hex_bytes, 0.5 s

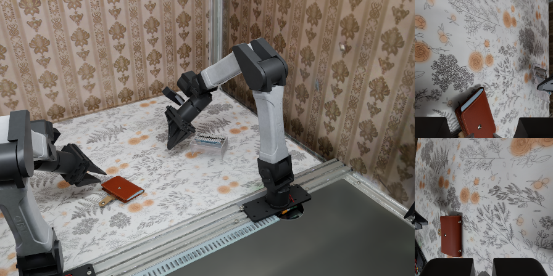R -113 688 1000, -70 67 -26, 45 69 56, 0. L -298 688 849, 44 63 64, 59 -74 33, 24. Camera 762, 0 55 84, 100 0 0

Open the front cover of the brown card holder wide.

7FE7FD7FC8007FA7F4FFF81275C889750829642ACB
